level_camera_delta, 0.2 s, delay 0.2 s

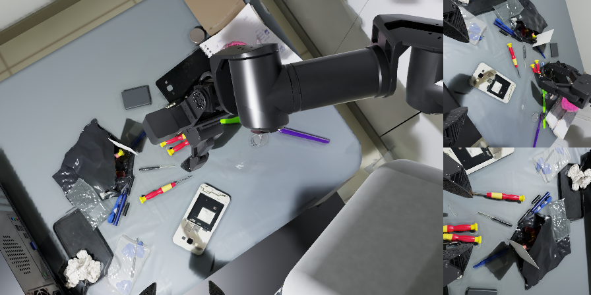R -99 975 174, -41 89 -22, -48 0 88, 70. L -71 884 -83, -2 77 64, 100 0 3, 92. Camera 1040, 0 98 18, 100 0 0

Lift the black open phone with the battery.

R537515590500498500519 L500500500500500500500
